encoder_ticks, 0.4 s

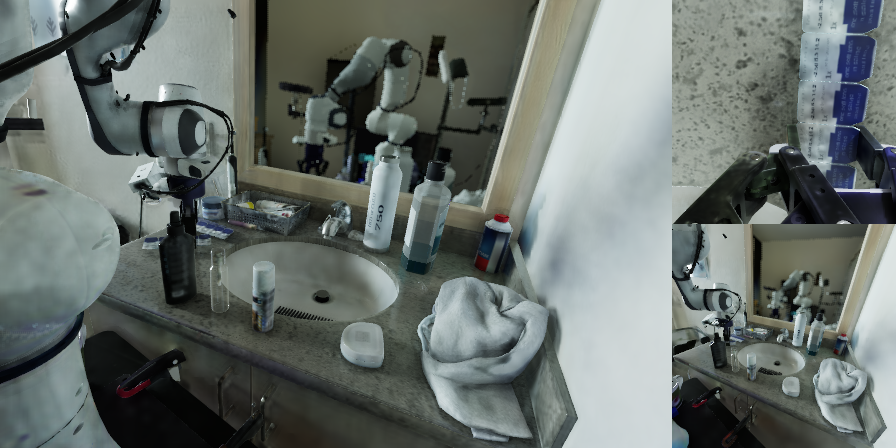R joints 16 9 19 -139 -5 147 76, 401 294 23, 0 1 -100, 60 80 1, 44. Camera -43 -355 389, 81 46 -38, 53 -85 10
2234,2151,2267,471,1987,3721,2910,44

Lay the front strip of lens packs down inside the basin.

2148,2038,2189,411,2037,3626,2793,4
